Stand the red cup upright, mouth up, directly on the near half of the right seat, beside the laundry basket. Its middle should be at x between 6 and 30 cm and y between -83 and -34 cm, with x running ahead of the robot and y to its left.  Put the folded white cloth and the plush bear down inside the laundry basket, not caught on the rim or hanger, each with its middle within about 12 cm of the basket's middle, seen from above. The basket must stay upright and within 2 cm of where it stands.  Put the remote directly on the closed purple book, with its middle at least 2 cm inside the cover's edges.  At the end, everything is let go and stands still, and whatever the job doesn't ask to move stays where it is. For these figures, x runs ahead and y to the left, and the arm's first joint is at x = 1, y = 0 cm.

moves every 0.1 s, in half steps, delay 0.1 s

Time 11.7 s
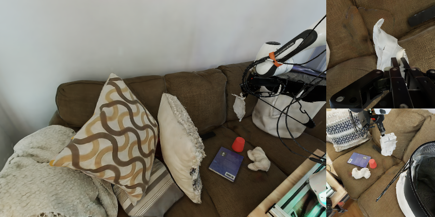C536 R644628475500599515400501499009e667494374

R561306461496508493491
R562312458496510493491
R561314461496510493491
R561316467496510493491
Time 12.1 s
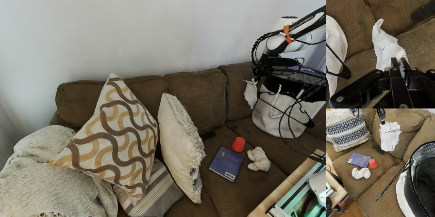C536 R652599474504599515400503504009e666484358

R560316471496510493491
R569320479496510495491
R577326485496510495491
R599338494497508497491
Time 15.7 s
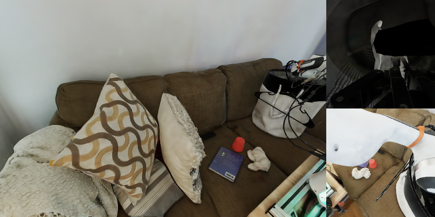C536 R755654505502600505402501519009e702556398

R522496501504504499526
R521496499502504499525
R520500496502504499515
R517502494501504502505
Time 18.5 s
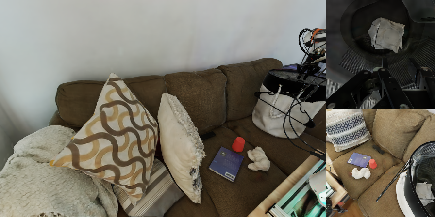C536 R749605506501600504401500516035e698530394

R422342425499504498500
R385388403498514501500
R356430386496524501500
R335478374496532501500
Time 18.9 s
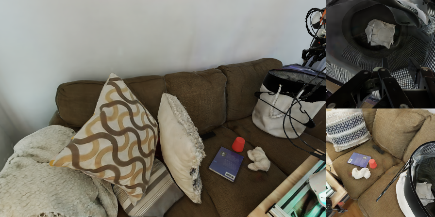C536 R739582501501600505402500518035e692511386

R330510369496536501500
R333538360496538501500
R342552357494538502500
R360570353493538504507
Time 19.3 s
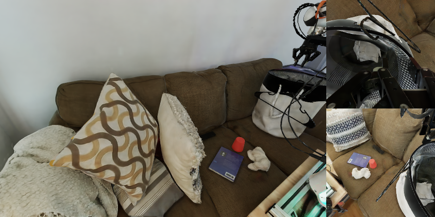C536 R713581488500600501405500532035e681495373

R373584353490538508507
R393604357487538511513
R409618362485536511507
R426634369482534515514
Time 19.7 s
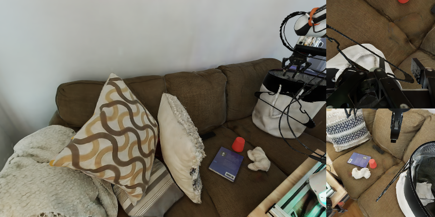C536 R693594470494600493412498547047e675488364

R439642375480534517508
R447646381480532517515
R452648387479532518508
R456652393478532516515
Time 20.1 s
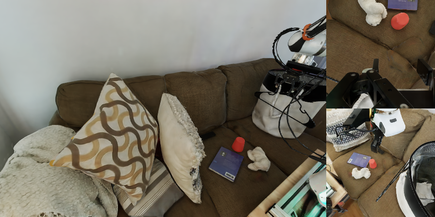C536 R683615452482597482420496559064e674488365

R457654396476530516508
R463660403478528516513
R467664408478526516506
R475670420480522515510
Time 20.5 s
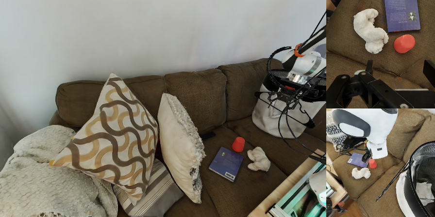C536 R675638437470591472429498570079e676494373

R482676428482518516500
R494682443484514516506
R500686456487510517500
R509678476491508516500
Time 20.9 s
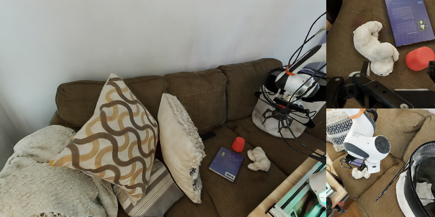C536 R671663425460585465435501576087e681507386

R513668487492504513500
R512634498495504510500
R510602505499502509500
R508560510
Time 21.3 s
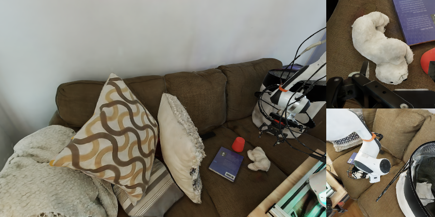C536 R673686421454579461437501577088e688526396

R504528511
R503508509
R502498506
R502494499
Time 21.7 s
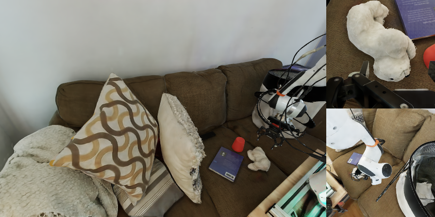C536 R673692422452579461437500577088e690533398

R501496497
R503496495
R500496494
R498496494
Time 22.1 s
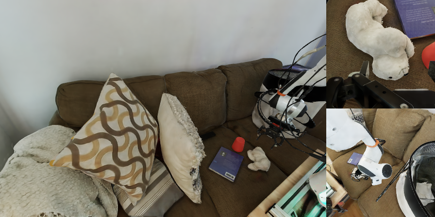C536 R674692423452579462437499578088e690533398

R498496494
R498496494
R499496496
R501496497
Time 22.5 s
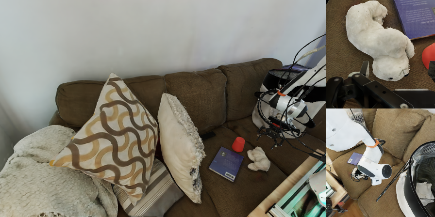C536 R673692422451578462437499578088e691533398

hold
hold
hold
hold
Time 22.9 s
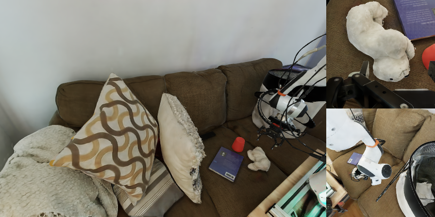C536 R673692422451578462437499578088e691533398

hold
hold
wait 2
R499526498
R499548496
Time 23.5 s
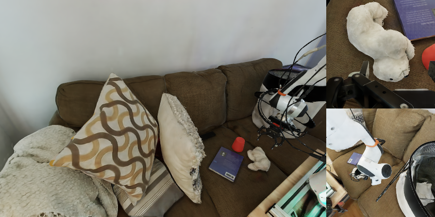C536 R673691422451579462437499578088e691533398

R496574493
R493596492500502500500
R488604496
R485604499
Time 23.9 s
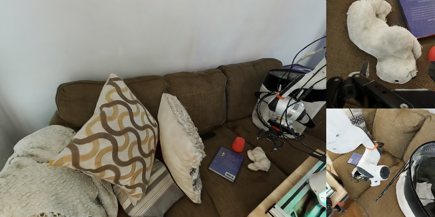C536 R673698420452579462437500578088e691537399

R484590503
R484574508
R489552512
R492536515
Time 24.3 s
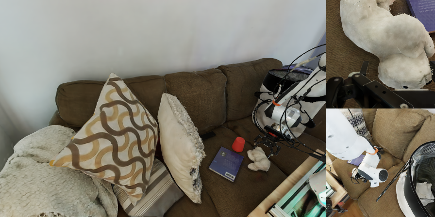C536 R672708417452579462438500578088e692546401

R494524515
R496520514
R496518512500500500460
R495518510500500500460
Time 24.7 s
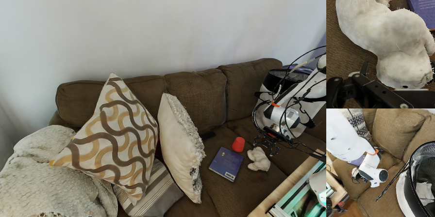C536 R671710418452579462438499578086e691548401

R494518508498500501460
R495514504498500501460
R498508501498500501460
R499502498498500501460
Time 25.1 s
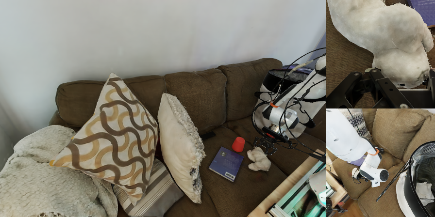C536 R671712420452579463438499578052e691550402

R499500496498500501460
R499500496498500501460
R499500496498500501460
hold
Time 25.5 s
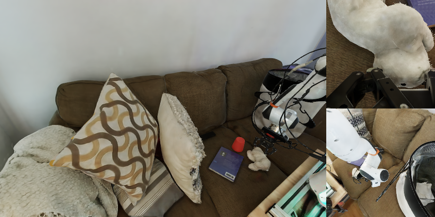C536 R671712420452579462438499578050e691550402

hold
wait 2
R499478496
R499456496
R499416498500498500490
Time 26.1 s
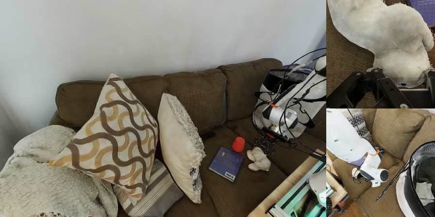C536 R671712420451579462438499578050e691549402

R499380498502496499490
R497344505508484497490
R496322508513474496490
R496354499511476496490
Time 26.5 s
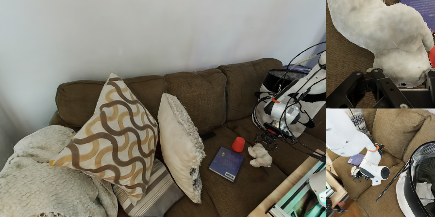C536 R670702422452579462436498577050e689541400

R498356494513470496490
R501358489517464494490
R503358491519460494490
R504354492519458494490
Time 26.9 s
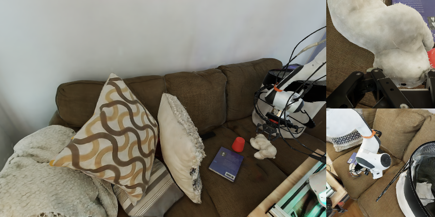C536 R668684426458582462427494568050e684525396

R505372490517464494490
R506394485513472496490
R510428480509480497490
R515454476506486498490
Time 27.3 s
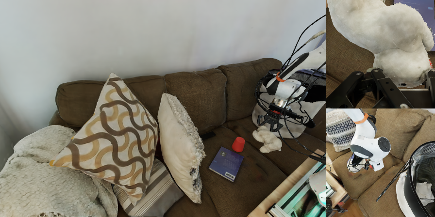C536 R666670428465586463418490556050e679512391

R516470478504490499490
R516476480501492497490
R518478484501492497490
R518478485503492497490
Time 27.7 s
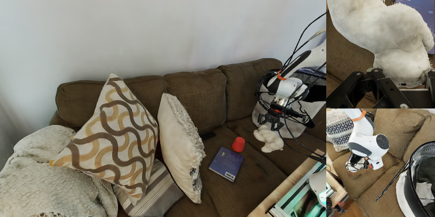C536 R666668427466586463416490554050e679510389

R515478489504494499490
R509480491
R505488496
R504496499
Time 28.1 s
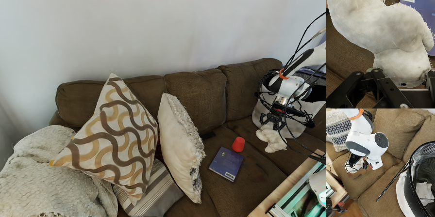C536 R668665425467587462415490551050e679507387

hold
R499506503
R499508503
R497506505
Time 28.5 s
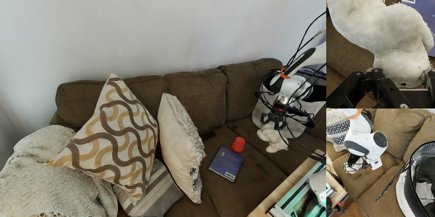C536 R668664424468587463415490551050e679506386

R497506505
R497506505
R497506505
R497506505
R497506503
R497506503
R499504503
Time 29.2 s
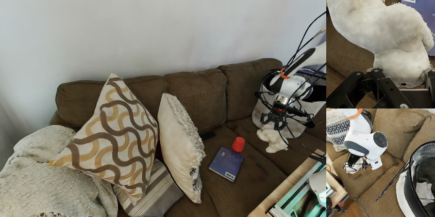C536 R668664425468587463414490551050e679506386

R499502504
R499500504
R499500504
hold
hold
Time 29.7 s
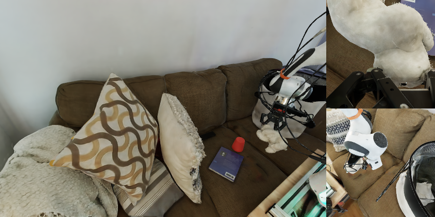C536 R668665425468587463415490551050e679507386

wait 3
R503472508503488501490
R507444515508474504490
R513394527517450507490
R517350532524432509490
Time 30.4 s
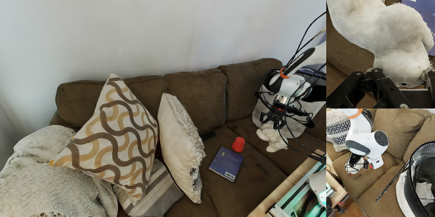C536 R669663427469588464411487545050e678505385

R522314535529420511490
R524294534531412511490
R527290529533408510490
R525294525533406510490
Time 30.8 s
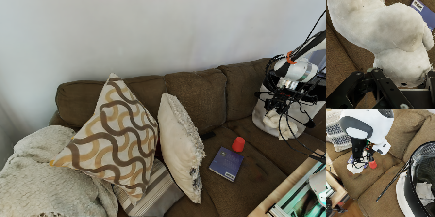C536 R671640436478592467403478505050e676495374

R525300523533406510490
R525304523531406511490
R525306525531406511490
R525308530533404510490
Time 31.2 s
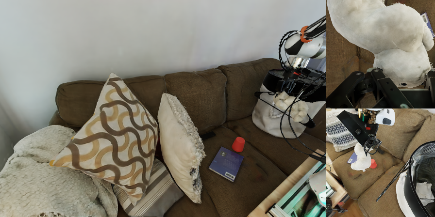C536 R675611444486596476413476456050e672484358

R532312538533402510490
R540316544532400508490
R559330556529398505490
R578344569528396503490
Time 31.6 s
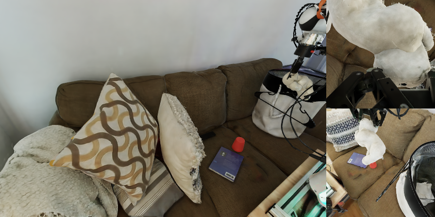C536 R679583451490599489446485417050e669480346

R604372583523398499490
R620396595520402496490
R637426606516408492490
R644452616513412489490
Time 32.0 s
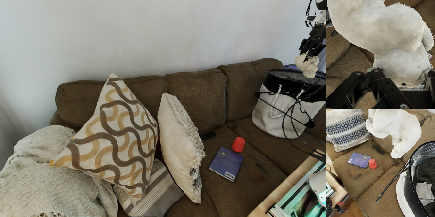C536 R694563463494600500493499400050e671480347

R651474622510418486490
R654486626508422485490
R653492628507424483490
R653492628507426483490
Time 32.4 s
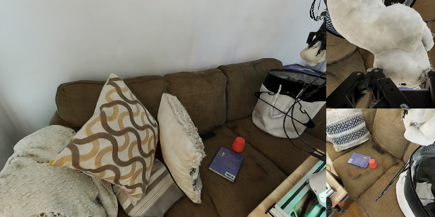C536 R717558478500600506534506406050e679486360

R644524621504432486490
R637556612501438489490
R603608586492456496490
R570648565486472503490
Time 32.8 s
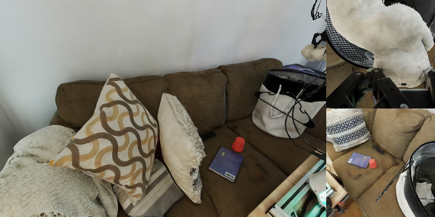C536 R739563493504599510562505422050e689499375

R539672546481484506490
R520678533479490507490
R508678525483492506490e539626561
R503676520485494505490e535618549
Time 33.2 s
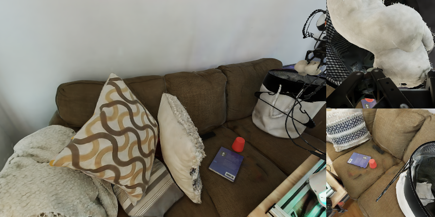C536 R747590497500600501567500426050e697516387

R497674516489496506490
R497674516491500505490
R495670516493502504490
R491666516494500502490
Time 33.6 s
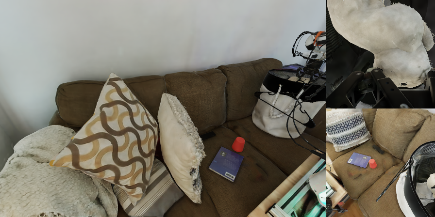C536 R748618496496600492569497428050e702532392

R487650513496500501490
R484638508496500499490
R480622504496500499490
R480612503496498499490
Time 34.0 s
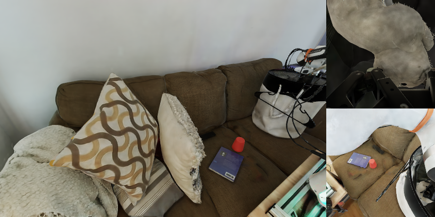C536 R747642494493599487569496427050e704546396

R481590506e500574506
R484572510499498496490e499564504
R486542515
R491518518
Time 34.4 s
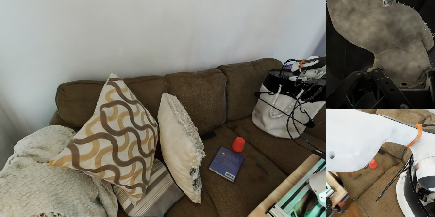C536 R745657491493598484570493429050e705555396

R494502519503502497514
R492496520503502497507
R489496516501502497507
R489500512
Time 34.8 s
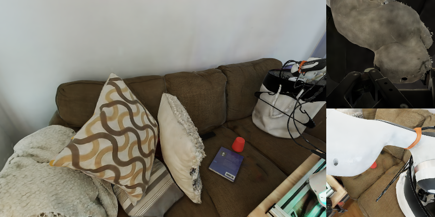C536 R746658492493599485569494428056e705557396

R492504507
R494506502
R497504497
R500500494e500494500
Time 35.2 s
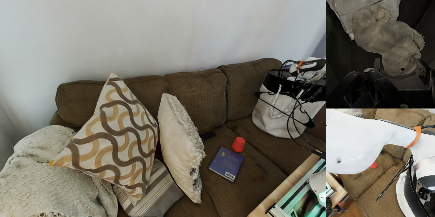C536 R744658494493599486569494428057e704559397

R502496493
R503494495
R506496498500500500500
R506496500502500499500
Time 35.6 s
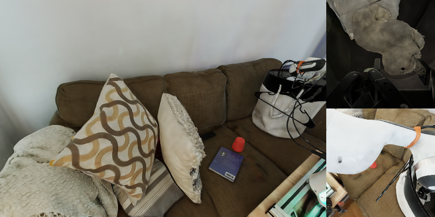C536 R744658494493599485569494428057e704559397

R510498505504500499507
R513498508506500498507
R516496511508500497508
R520496515509500497500
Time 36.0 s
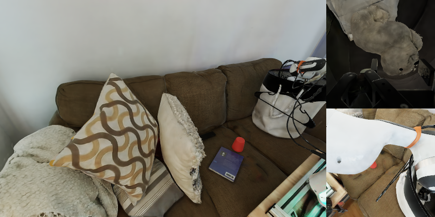C536 R745658494494599486568494427064e704559397

R520498516509500497505
R520498516509500497500
R520498516509500497505e516494490
R520500516511500496500e516494490
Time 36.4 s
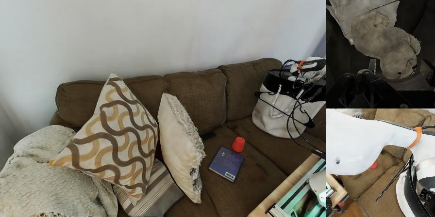C536 R748657495496599488568494427070e704559397

R516502518510502499505
R510502516511502501500
R503504514509502501509e511494494
R498504513509500501507
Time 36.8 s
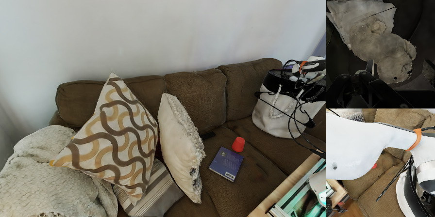C536 R751656496498599490568494426076e706559396

R496506512507500502505
R495506510505500503500
R494506508
R496504508
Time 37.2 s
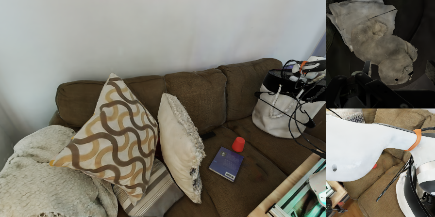C536 R751656497497600491567495426082e706560396

R499504504
hold
Re506490498
Re504488499
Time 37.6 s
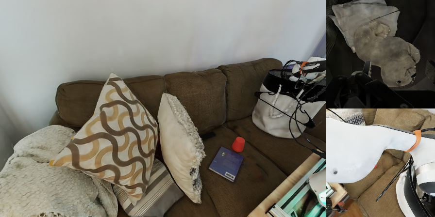C536 R750657498497600493567497426082e706560396

Re504488499
Re504488499
Re504488499
Re504488499
Re504488499
Re504488499
Re504488499
Re504488499
Re504488499
Re504488499
Re504488499
Re504488499
Re504488499
R499470504501498497500e505466496
R499442509e507448496
R501394516505498496500
R501354521507498496500
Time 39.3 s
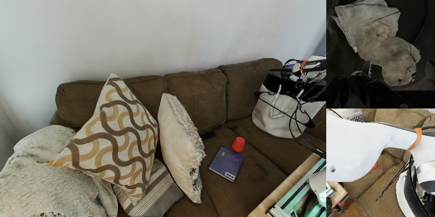C536 R750654499498600494568498426082e706557395

R497326516508500497500
R491312509506502498500
R480308492503508501500
R472310480501512502500
